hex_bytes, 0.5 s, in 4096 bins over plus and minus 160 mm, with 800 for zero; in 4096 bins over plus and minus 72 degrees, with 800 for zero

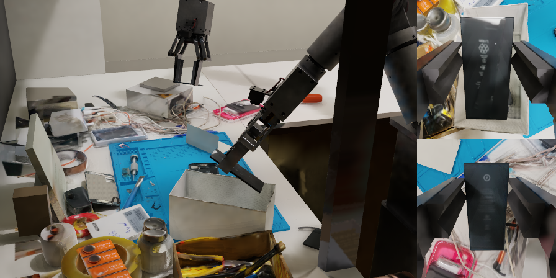R -58 429 1300, -15 94 -30, -91 -1 42, 38. L 36 407 801, -61 79 2, 22 15 96, 45. Camera 561, 0 42 91, 100 0 0

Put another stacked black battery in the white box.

8008008008008008009C65E6845B6F7A975D76289D
